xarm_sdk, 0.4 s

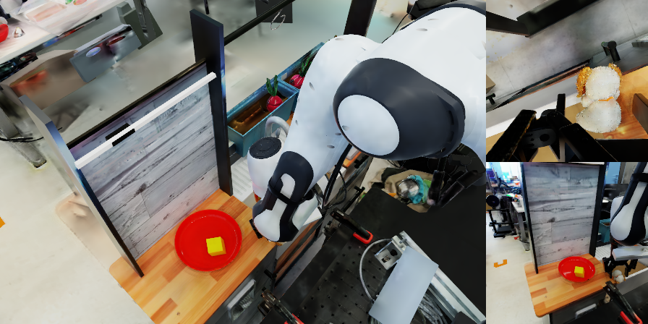R 467 -51 22, -15 -7 -99, 36 92 -12, 68. Camera 219 348 916, 43 -44 -79, -72 -70 0
arm.set_servo_cartesian([466.6, -50.5, 21.9, -172.9, -6.2, 157.9])
arm.set_gripper_position(666)

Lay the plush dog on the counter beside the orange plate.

arm.set_servo_cartesian([466.6, -50.5, 23.9, -172.9, -6.2, 158.2])
arm.set_gripper_position(240)
